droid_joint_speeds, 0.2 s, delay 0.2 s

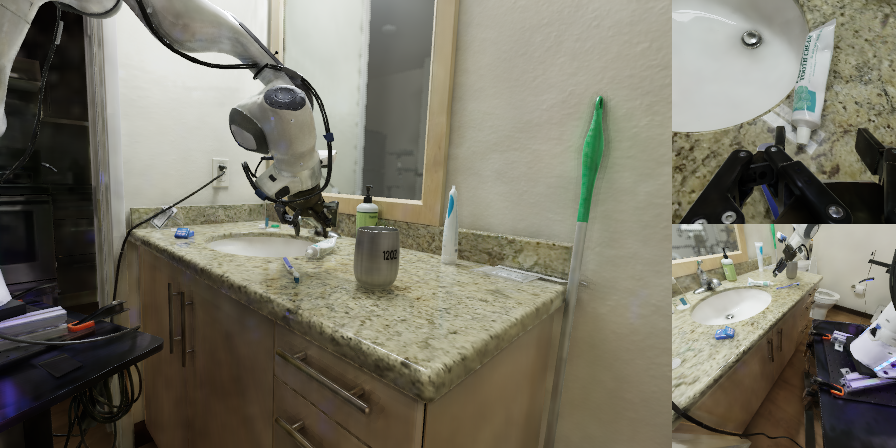R joints -46 24 -9 -117 66 135 60, 454 -454 71, 63 15 -76, 23 -97 0, 65. Camera -279 -832 203, 91 39 -13, 40 -92 3

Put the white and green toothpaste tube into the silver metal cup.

[-0.02, 0.00, 0.00, -0.01, 0.03, -0.01, -0.06, 0.25]
